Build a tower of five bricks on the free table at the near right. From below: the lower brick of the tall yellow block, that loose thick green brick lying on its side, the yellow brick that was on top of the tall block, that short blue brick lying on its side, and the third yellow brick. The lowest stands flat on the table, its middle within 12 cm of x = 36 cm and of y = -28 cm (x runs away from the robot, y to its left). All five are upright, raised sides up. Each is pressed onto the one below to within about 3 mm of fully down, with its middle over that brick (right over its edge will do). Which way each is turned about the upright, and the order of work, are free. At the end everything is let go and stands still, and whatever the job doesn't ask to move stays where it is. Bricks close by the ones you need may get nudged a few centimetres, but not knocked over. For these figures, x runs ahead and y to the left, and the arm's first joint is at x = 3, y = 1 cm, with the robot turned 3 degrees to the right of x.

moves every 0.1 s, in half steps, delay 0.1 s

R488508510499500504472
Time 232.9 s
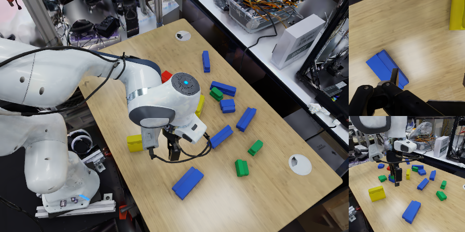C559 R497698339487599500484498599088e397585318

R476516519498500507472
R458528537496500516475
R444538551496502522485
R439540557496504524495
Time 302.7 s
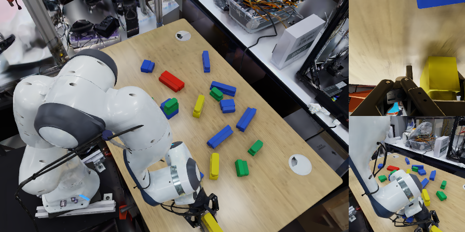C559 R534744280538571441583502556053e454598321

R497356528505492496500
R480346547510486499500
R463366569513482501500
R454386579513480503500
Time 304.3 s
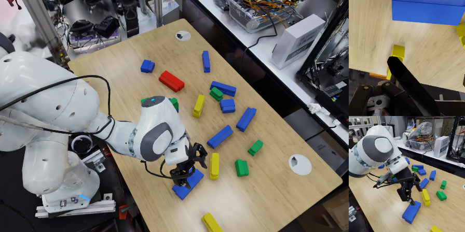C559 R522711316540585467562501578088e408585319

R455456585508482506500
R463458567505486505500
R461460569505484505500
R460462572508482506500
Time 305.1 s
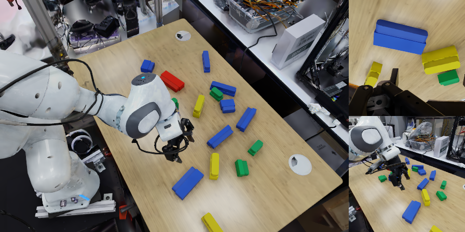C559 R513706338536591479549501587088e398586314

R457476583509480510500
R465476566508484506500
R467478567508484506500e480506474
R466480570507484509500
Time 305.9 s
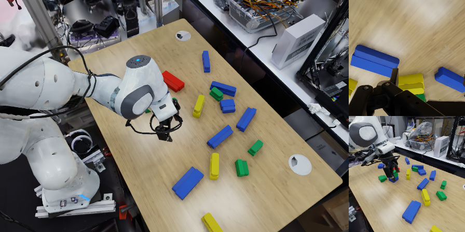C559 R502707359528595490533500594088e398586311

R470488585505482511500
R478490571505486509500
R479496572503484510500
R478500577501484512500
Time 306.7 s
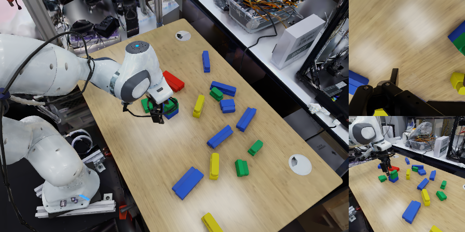C559 R492709380518598498517499599088e405585313

R477512588500480516500
R485506571501484512500
R485510573500482515500
R482514576500478516500
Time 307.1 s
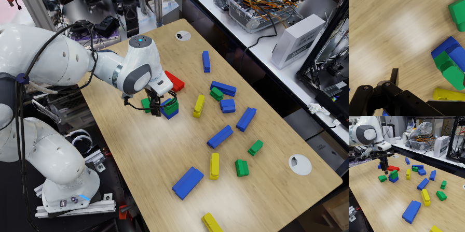C559 R487713392510599500506499600088e411585320

R481516580499476519500
R479520587498470523500
R482522584496468524500
R491516571497472519500
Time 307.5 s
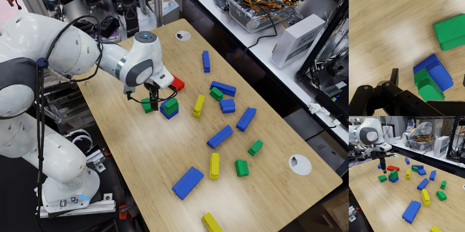C559 R481717403499600501492499600088e417585328

R496514561495472520500
R498512552495472520500
R499506548497474519500
R503500539497482513500
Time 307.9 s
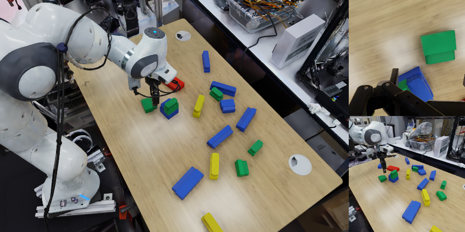C559 R478721409490599498479500598088e421587336

R503498534497484513500
R504496528497484511500
R504494528497484511500
R504494528497484511500
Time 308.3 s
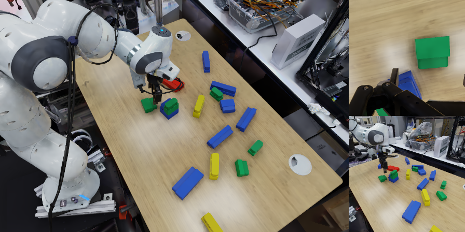C559 R477724413483598495469500595088e425589343

R503494526497486511500
R503494526496486509500
R503494526496486509500
R505490524498490507500
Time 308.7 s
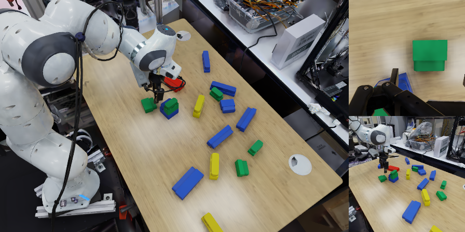C559 R477725414478597492463500593088e426590347

R505486519499494504500
R507484517
R506482513
R505480511
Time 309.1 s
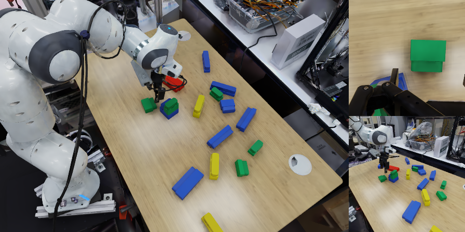C559 R477726416476597490460500591088e428592349

R505480511
R503482510
R502486506
R501492502
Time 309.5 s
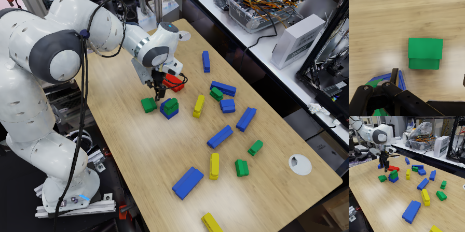C559 R477724417476597490459499591088e428592349

R501496498
R501498496
R499498496
R497498497
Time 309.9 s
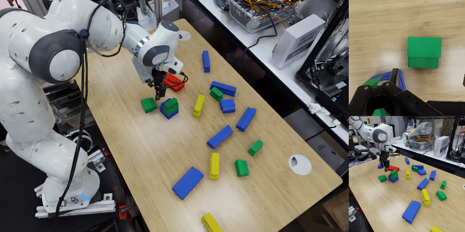C559 R477724417476597490459499591088e428592349

R498498499
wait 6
R497500497
R497500497
hold
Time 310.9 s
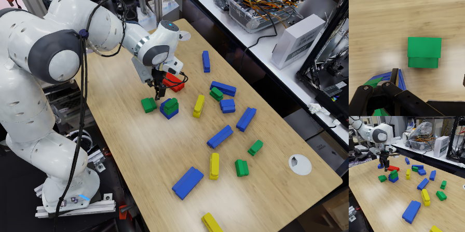C559 R477724417476597490460499592088e428591349

hold
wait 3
R500510500
R498518499
R493536496
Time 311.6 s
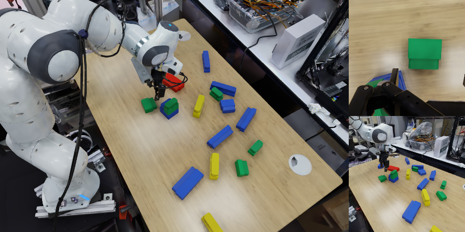C559 R477724417476597490460499592088e427591349

R491552496499502498500
R491562498
R492568502
R493568506
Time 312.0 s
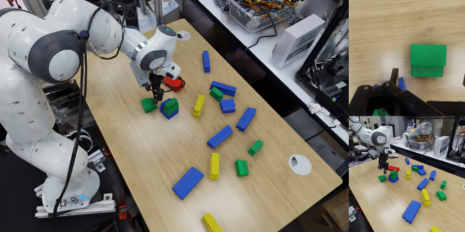C559 R474728414476596490460500592088e428592350

R496566507
R498552509
R501546510
R503540510
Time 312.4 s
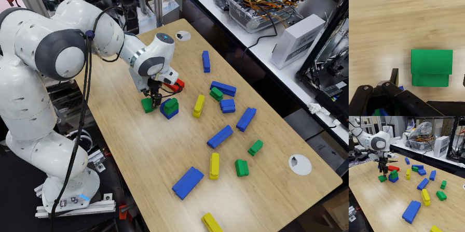C559 R473736414476596489461501592088e429593353

R503538510
R503536510
R503536510
R503536510
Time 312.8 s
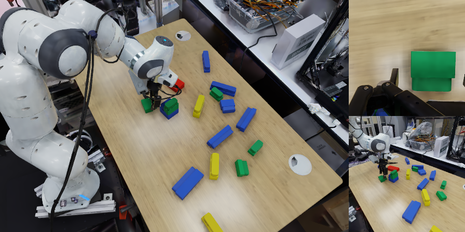C559 R472738413476596489462501592088e429594354

R503534510
R505532509
R505530509
R505526511
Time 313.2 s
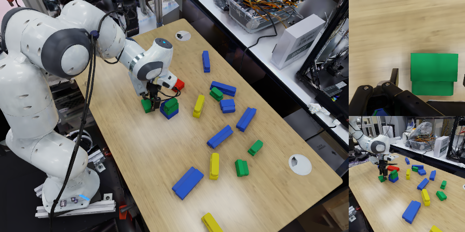C559 R471740413476596489462501593088e430595355

R507522510
R507520510
R507518510
R507518510
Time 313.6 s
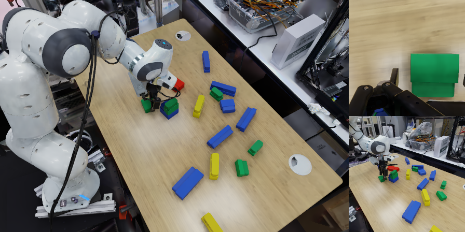C559 R471741413476597489462501593088e430595356

R507516509
R506512507
R507506504
R507500504
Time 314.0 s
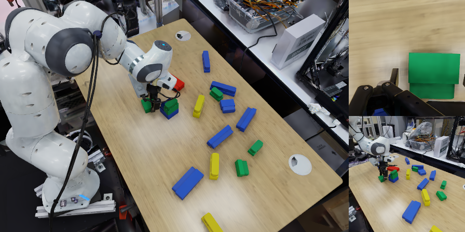C559 R471744414477597490461500592088e431596357

R505496503
R502496501
hold
hold
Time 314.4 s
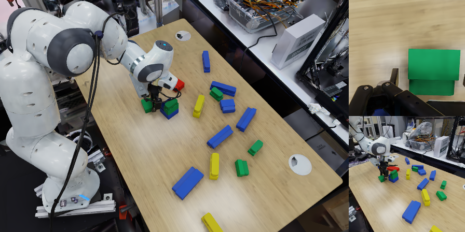C559 R472744415477597490461500592088e431596358

hold
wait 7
R499498498500500500460
R499498498500500500460
R500498500500500500460
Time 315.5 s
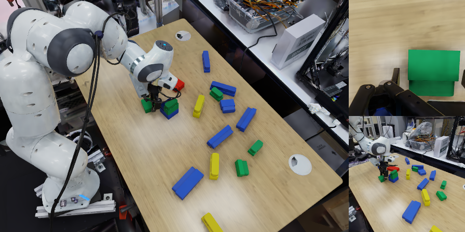C559 R472744415477597490460500592075e431596358

R500498500500500500460
R500498500500500500460
R500498500500500500460
R500498500500500500460
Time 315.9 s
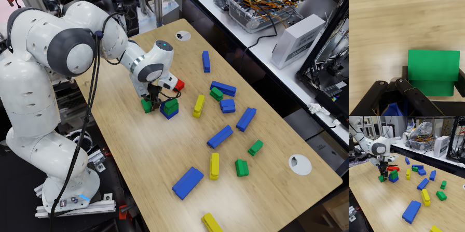C559 R472744415477597490460500592064e431596358

R500482500500500500460
R500466500
R500428500
R502394499
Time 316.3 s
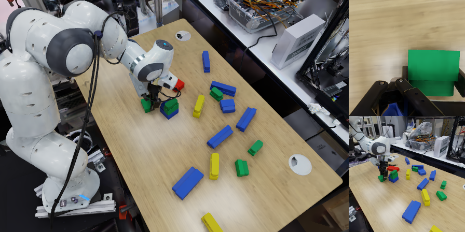C559 R472742415476596490460500592064e431596356

R507368494
R509354487500504494490
R516370468501514489490
R522392452502524485490
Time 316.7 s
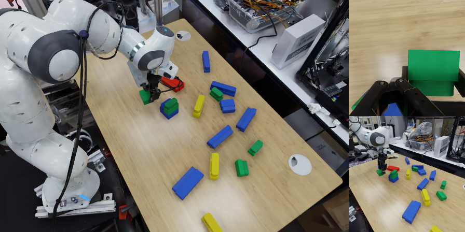C559 R472725416475596491460498592064e426591347

R528424430502536479490
R531450412501544475490
R533466403503548472490
R536472405504550470490
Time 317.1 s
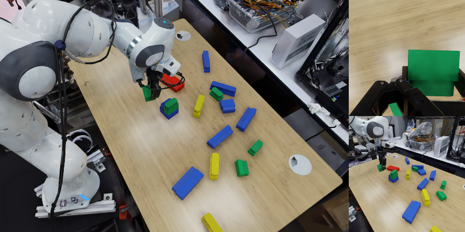C559 R477713408482598495476500597064e420586334

R536474405503550468490
R534474407503550468490
R535476409501550466490
R535476411501552466490
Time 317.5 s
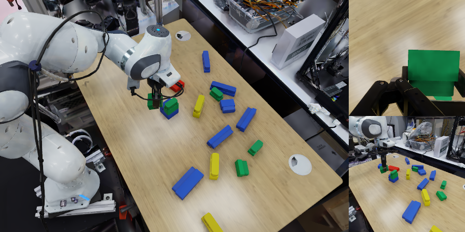C559 R485708392495600498503502600064e412585321

R536478413499550467490
R536478415499550467490
R536480415497550468490
R538482414495550466490
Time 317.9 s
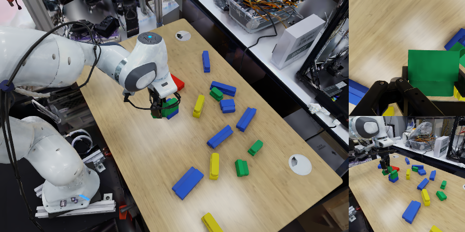C559 R490706380507600495526503597064e406585315

R539484416493550467490
R541486416491550469490
R541488418489548470490
R541488418487548470490
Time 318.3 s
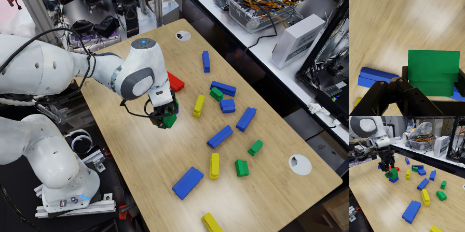C559 R496703366518597486550503587064e399586313

R541490418486548473490
R541490416484548473490
R540492414481548476490
R542494413479548479490
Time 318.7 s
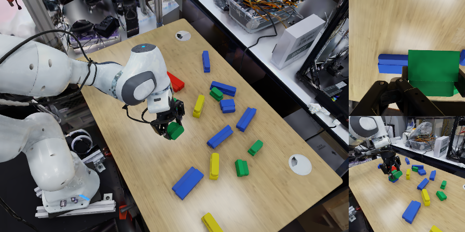C559 R503701351525593472572502569064e396586316

R545496417478548481490
R550498419478548481490
R555502422477548484490
R557506424475548486490
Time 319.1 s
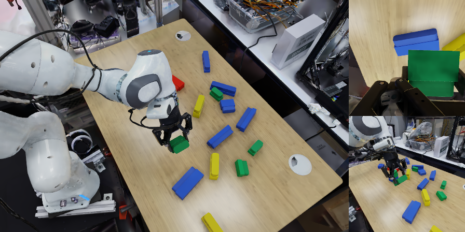C559 R507700338524588458586501551064e397585319

R558510426474548489490
R560512425472548489490
R562516426473548491490
R564518426473548493490
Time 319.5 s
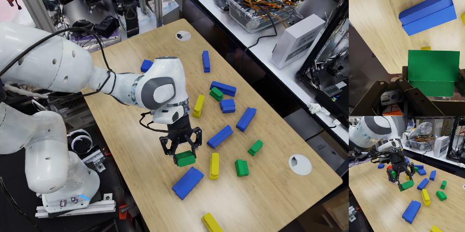C559 R512699323514579440597501525064e408585324

R564520426472548495490
R566522425472548495490
R566526425470548498490
R568528423471548500490
